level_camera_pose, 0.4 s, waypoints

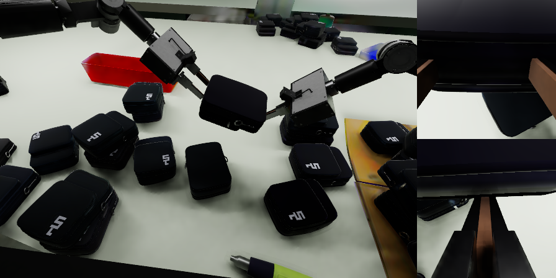R 170 377 440, -69 69 22, 27 -4 96, 0. L -17 314 490, 71 68 -18, -25 0 -97, 61. Base. Head 6 47. Camera 612, 0 73 68, 100 0 0
R543594360431569522527496596000 L496578373571568482475500403061 B500500500 E500500

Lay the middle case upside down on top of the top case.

R542597359436573524532496595000 L495583374564574479470500405061 B500500507 E498498
